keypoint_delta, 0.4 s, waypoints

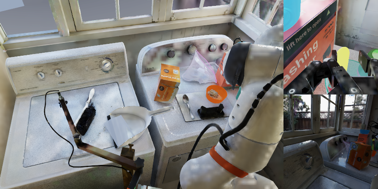R 629 700 802, 72 48 51, 58 0 -81, 40. Camera 869, 1 73 68, 100 -2 0

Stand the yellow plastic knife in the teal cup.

R489472491497499504502499497
